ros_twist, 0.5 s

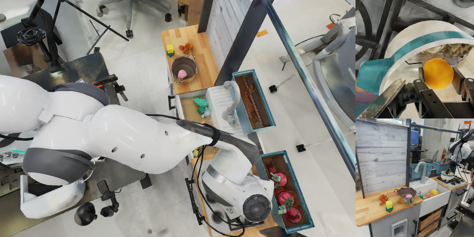R 684 -376 61, 24 22 -95, -27 95 15, 40. Camera 450 -341 883, 11 30 -95, 93 -35 0

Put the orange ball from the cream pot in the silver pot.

twist: {linear: {x: -0.035, y: 0.030, z: 0.125}, angular: {x: -0.01, y: -0.01, z: 0.03}}
gripper: {position: 0.000}
